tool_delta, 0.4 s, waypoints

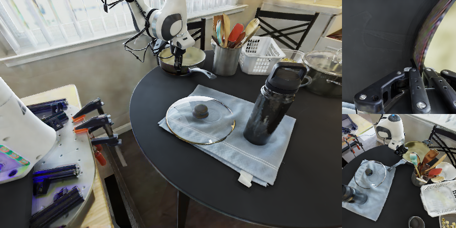R 27 441 795, 4 99 16, 19 -16 97, 6. Camera 481, -3 69 73, 100 4 0

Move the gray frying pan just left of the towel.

R497512464498500500494
